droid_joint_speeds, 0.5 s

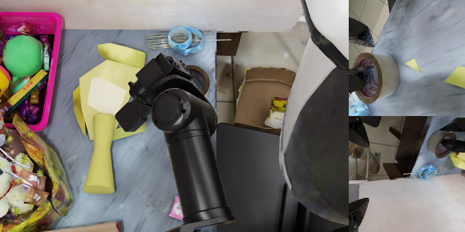R joints 88 -23 15 -132 18 10 -47, 23 -292 103, 69 -38 -62, 10 -80 59, 92. L joints -27 4 -65 -86 139 -21 82, 232 -160 35, -31 -33 -89, 72 -69 0, 36. Camera 203 253 967, 8 -35 -93, -98 -22 0

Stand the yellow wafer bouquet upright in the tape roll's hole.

[0.00, 0.00, 0.00, 0.00, 0.00, 0.00, 0.00, 0.00, -0.13, 0.12, 0.00, -0.28, 0.11, -0.16, 0.17, 0.61]
